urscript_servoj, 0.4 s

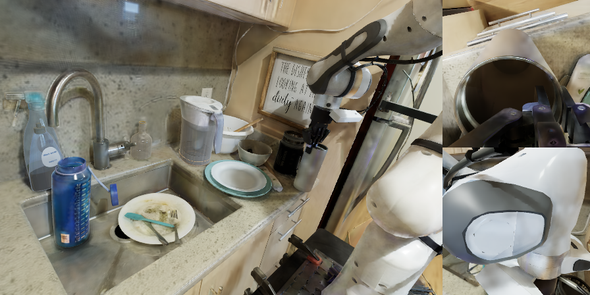R joints -15 -7 -31 -137 -6 130 -27, 332 -346 335, -1 0 -100, 26 97 0, 13. Camera 39 533 652, 58 -71 -40, -71 -68 17
servoj([-0.2594, -0.1304, -0.5383, -2.3870, -0.0973, 2.2692, -0.4795])
rq_move(217)

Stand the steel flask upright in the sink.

servoj([-0.2588, -0.1487, -0.5413, -2.4091, -0.0994, 2.2801, -0.4842])
rq_move(255)
